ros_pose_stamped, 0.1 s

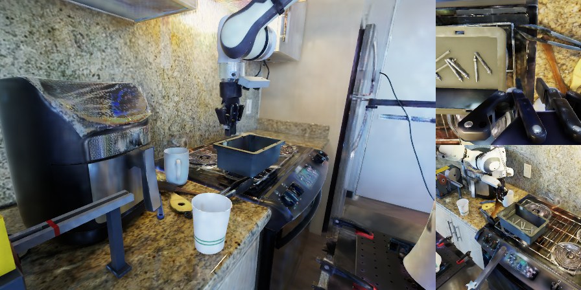R 559 -83 181, -2 -4 -100, 7 100 -5, 23. Camera 205 535 319, 53 -81 -25, -83 -55 3
pose: {position: {x: 0.5593, y: -0.0828, z: 0.1807}, orientation: {x: -0.034, y: -0.999, z: 0.023, w: 0.008}}
gripper: {position: 0.0234}

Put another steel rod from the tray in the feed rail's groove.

pose: {position: {x: 0.5821, y: -0.1579, z: 0.1836}, orientation: {x: -0.030, y: -1.000, z: 0.002, w: 0.004}}
